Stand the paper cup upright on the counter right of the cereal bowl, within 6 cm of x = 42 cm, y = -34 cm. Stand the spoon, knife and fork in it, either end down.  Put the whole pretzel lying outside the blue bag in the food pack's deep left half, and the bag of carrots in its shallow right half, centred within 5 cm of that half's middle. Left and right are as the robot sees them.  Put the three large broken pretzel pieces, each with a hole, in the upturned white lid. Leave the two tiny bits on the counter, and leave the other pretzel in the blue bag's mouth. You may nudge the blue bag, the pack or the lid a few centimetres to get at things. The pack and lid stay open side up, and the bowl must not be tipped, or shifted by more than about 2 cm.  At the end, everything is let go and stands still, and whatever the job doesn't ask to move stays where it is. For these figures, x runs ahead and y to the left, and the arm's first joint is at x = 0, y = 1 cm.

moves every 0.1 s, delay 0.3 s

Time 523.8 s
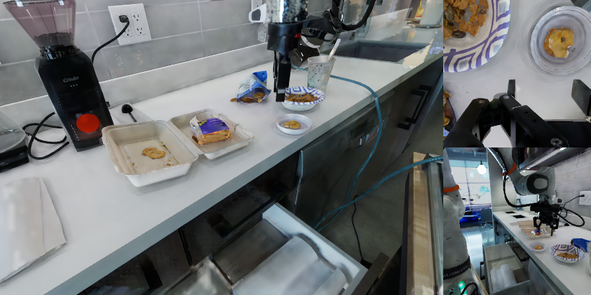C533 R532557394498600500488500401062e605429322

R484501537
R482501538
R481501540
R478500544
R483500537
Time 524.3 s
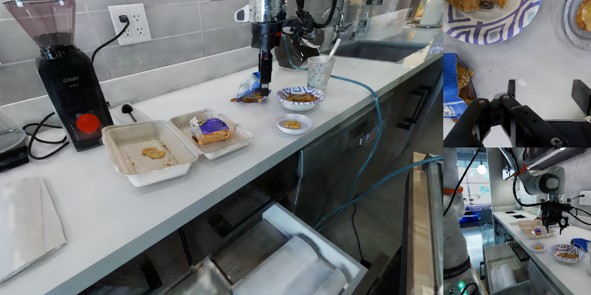C533 R524557406499600500488500401062e598433333

R482501538
R480501540
R477500545
R482501537
R482502536
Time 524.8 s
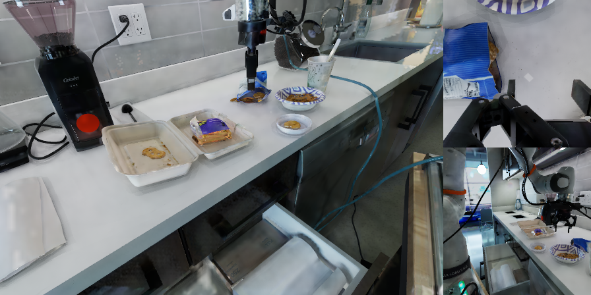C533 R516556418499600500488499401062e593438343

R483503533
R484501532
R485501530
R488501527
R492501520
